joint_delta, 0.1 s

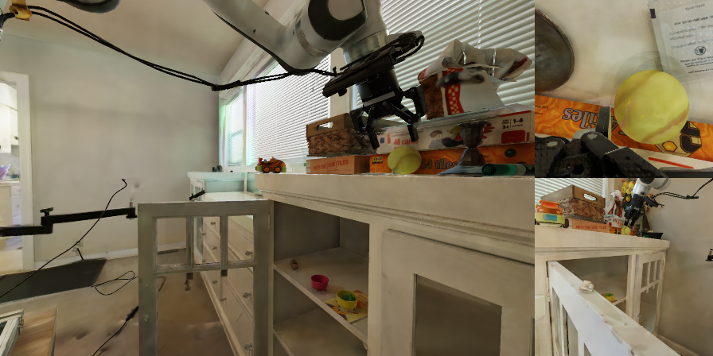R joints -24 18 3 -88 -1 132 -15, 712 -275 455, 39 -13 -91, 9 99 -10, 78. Camera 192 -462 394, 64 77 -3, 77 -64 0

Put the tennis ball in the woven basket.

R501537498509496540501501
